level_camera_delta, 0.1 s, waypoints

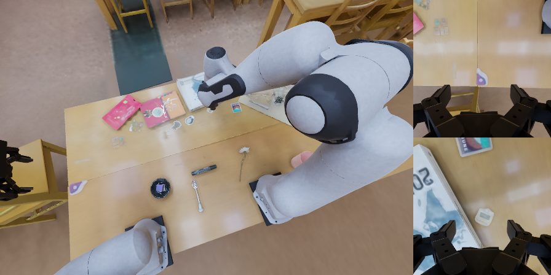R 40 777 465, 1 100 0, -2 0 -100, 74. L -545 521 52, 1 100 0, 32 0 -95, 85. Camera 862, 1 95 32, 100 -1 0

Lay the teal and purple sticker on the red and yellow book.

R562502504500486501499 L500500500
